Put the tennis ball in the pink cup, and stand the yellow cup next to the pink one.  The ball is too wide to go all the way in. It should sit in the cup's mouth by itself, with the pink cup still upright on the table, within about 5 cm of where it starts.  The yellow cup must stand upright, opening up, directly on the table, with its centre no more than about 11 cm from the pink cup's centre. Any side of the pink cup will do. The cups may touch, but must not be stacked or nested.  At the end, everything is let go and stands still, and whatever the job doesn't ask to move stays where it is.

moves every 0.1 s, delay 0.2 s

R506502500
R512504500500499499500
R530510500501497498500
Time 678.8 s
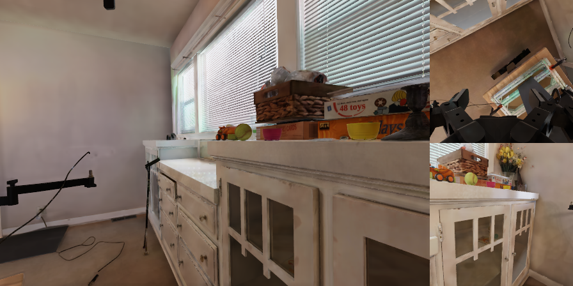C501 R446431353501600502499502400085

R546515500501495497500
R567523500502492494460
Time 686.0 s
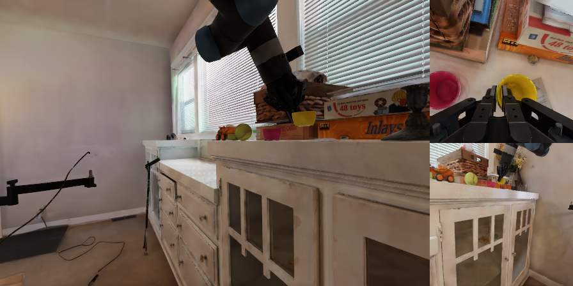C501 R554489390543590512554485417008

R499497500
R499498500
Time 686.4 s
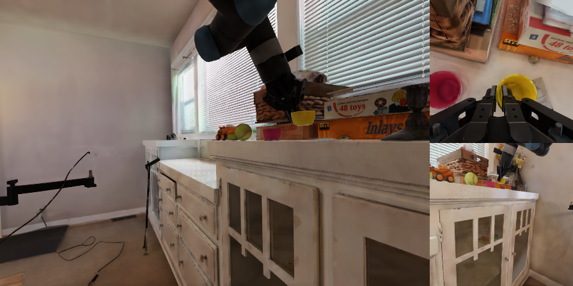C501 R554488390543590512554485417008

hold
hold
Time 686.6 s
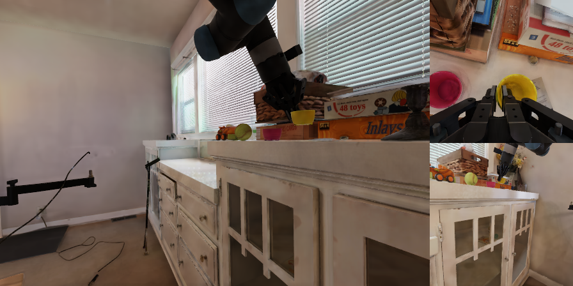C501 R554488390543590512554485417008

R497501503
R493501507
R489507511
R486513515
R488522513
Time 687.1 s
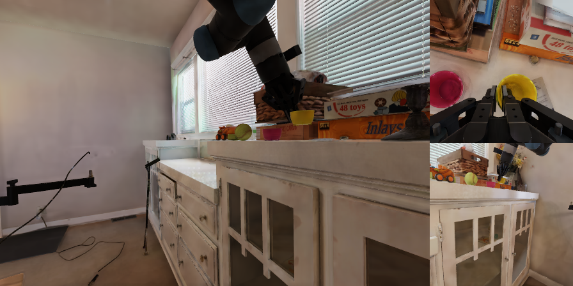C501 R553488391543590512554485417008

R491530509
R494531505
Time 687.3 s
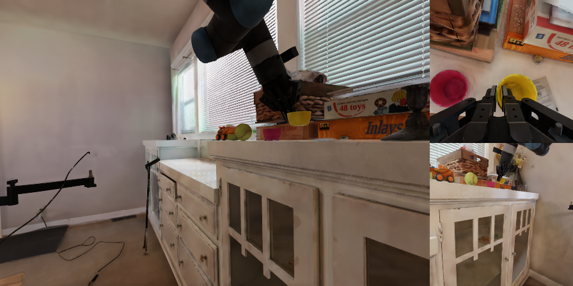C501 R551489393543589512554485417008

R496528503
R498521501500500501517
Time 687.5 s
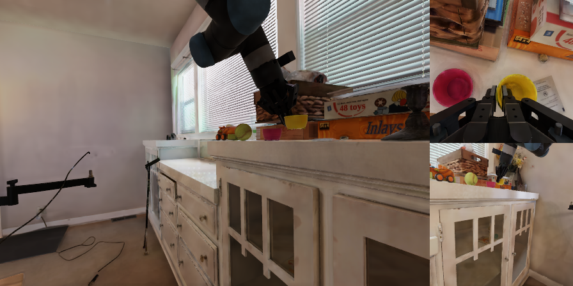C501 R551493394543589512554485417008

R499515500500500501517
R499511500500500501517
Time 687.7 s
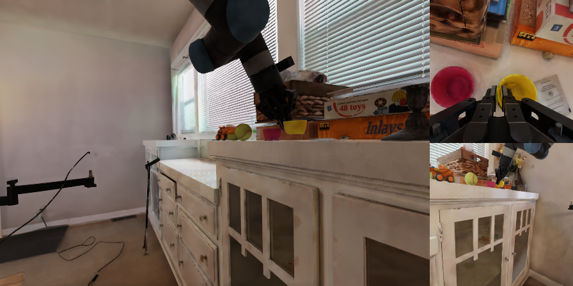C501 R550495394543589512554485417008

R499508500500500501517
R499507500500500501515
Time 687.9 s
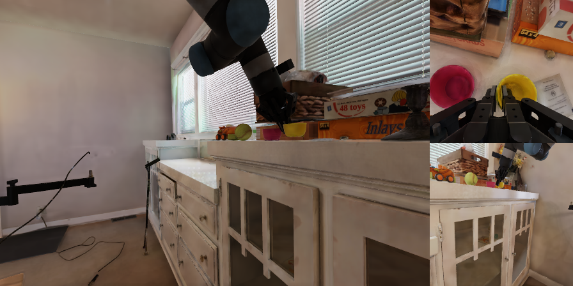C501 R550496394543589512554485417011

R499506500
R499504500
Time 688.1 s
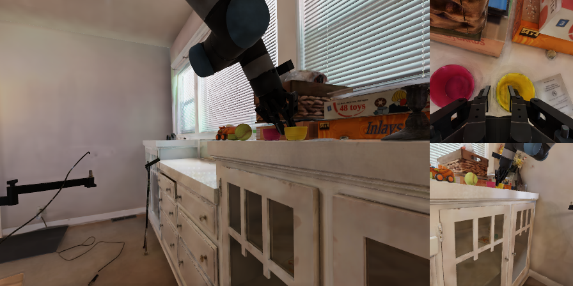C501 R550497395543589512554485417025

R500502500
hold
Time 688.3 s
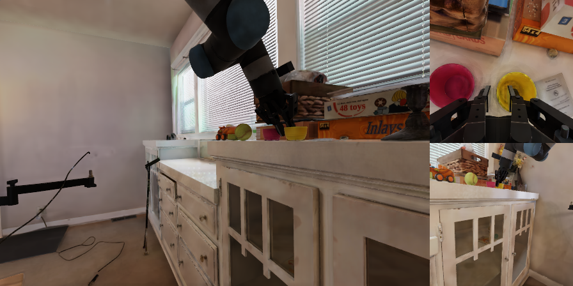C501 R550498395543590512554485417025

hold
hold
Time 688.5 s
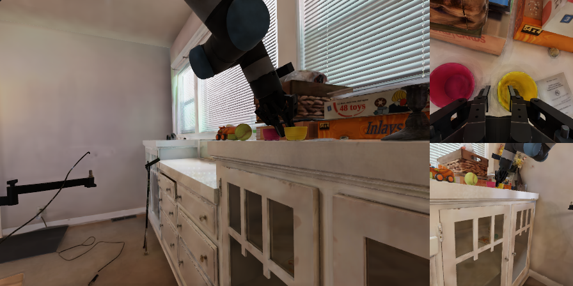C501 R550498395543590512554486417025

hold
R498493499
R495488498
R487472496
R480457495
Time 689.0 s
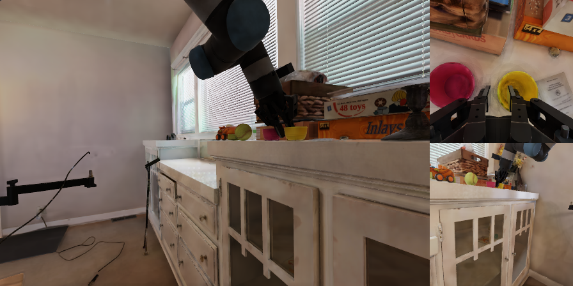C501 R550498395542590512555486417025

R472448502500500500540
R465443509501500500540
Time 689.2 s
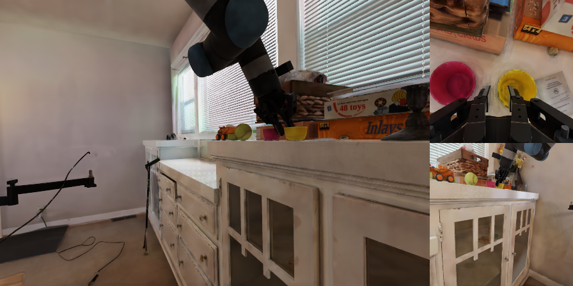C501 R548495394542590512554486417025

R460451526502500501540
R456460541504500502540
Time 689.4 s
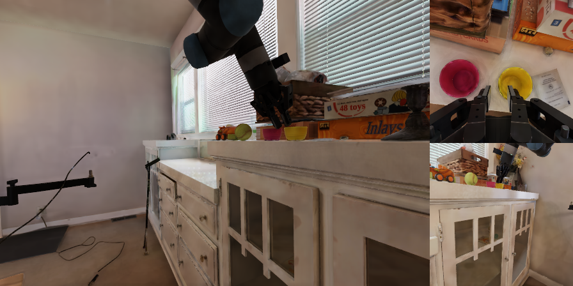C501 R545489394542590512554486417025

R453474560505500503540
R450484576507500504532
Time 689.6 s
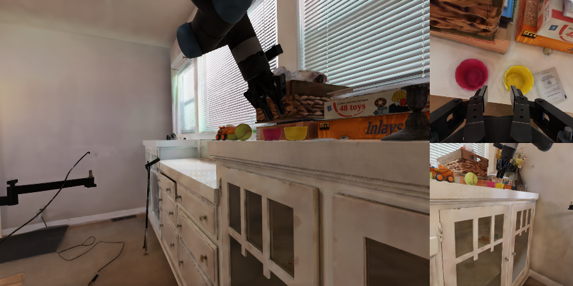C501 R540483398542590513555487417049

R449491585508500505517
R449495590508500505515
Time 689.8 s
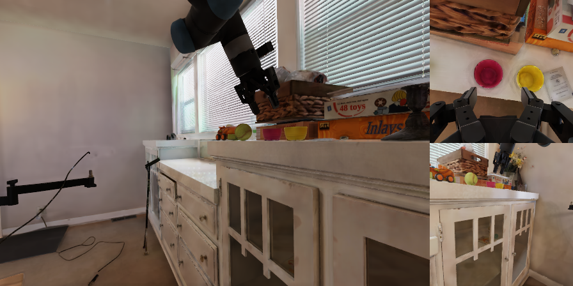C501 R535481405540590515555490417065

R454498582507500504511
R460499574506500504500
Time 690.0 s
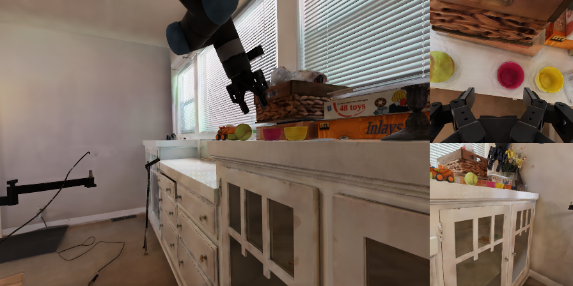C501 R529480416538590518555494417077

R469500557504500503500
R477500543503500502500
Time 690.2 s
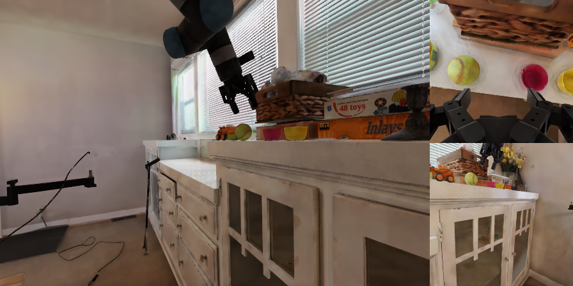C501 R524480426537591521555497416080

R485499528
R491499517
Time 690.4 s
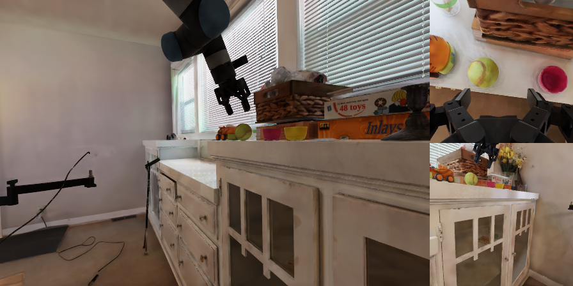C501 R521480431536591522555499416080

R495499510
R498499505
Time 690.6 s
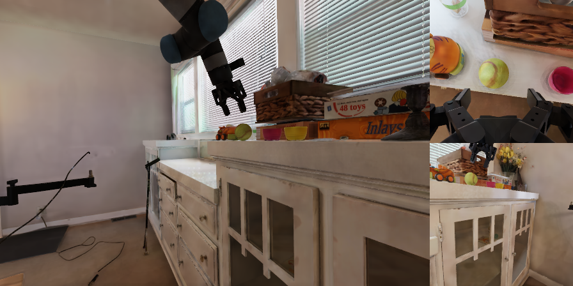C501 R519480435535591523555500416080

R499499503
hold
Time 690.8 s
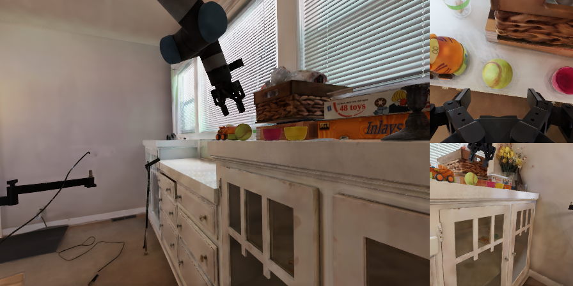C501 R518480436535591523555500416080

hold
hold
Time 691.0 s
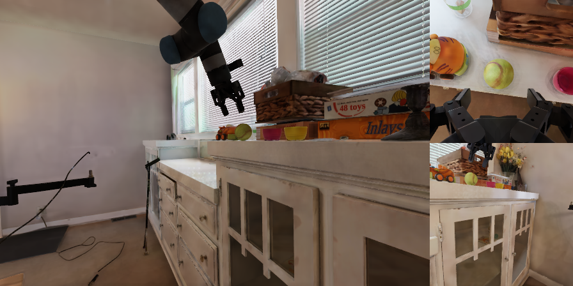C501 R518480436535591523555500416080

hold
hold
